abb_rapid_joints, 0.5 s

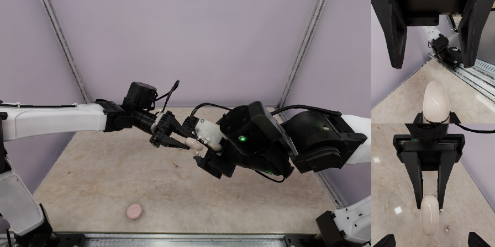R joints 84 75 74 -40 36 -6, 140 -55 307, 65 54 -53, 76 -47 46, 71. L joints -46 97 72 -7 65 56, 183 -11 274, -41 -89 -21, -76 46 -45, 23. Camera -179 -11 642, 77 1 -64, 1 -100 -1
T_ROB_R: MoveAbsJ [84.3,75.3,74.3,-40.0,36.4,-5.6], vmax, fine, tool0;
T_ROB_R: g_MoveTo 71.3;
T_ROB_L: MoveAbsJ [-46.0,96.8,72.3,-6.5,65.4,56.4], vmax, fine, tool0;
T_ROB_L: g_MoveTo 22.7;

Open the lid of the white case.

T_ROB_R: MoveAbsJ [84.0,74.8,72.8,-37.5,34.9,-6.0], vmax, fine, tool0;
T_ROB_R: g_MoveTo 71.9;
T_ROB_L: MoveAbsJ [-46.0,96.8,72.3,-5.9,65.2,56.1], vmax, fine, tool0;
T_ROB_L: g_MoveTo 16.5;
